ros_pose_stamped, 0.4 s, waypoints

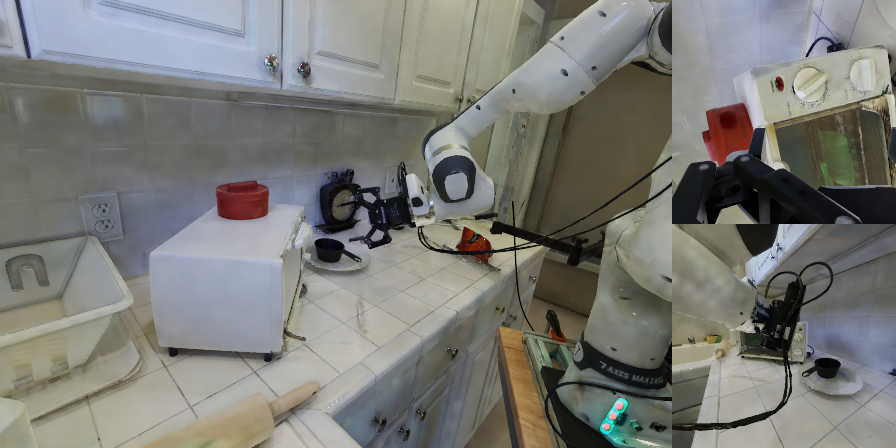R 570 -106 180, 94 11 -33, -34 9 -94, 88. Camera 348 647 435, 29 -90 -31, -94 -33 6
pose: {position: {x: 0.5704, y: -0.1059, z: 0.1795}, orientation: {x: -0.572, y: 0.582, z: -0.356, w: 0.456}}
gripper: {position: 0.0878}

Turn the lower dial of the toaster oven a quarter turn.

finished: true
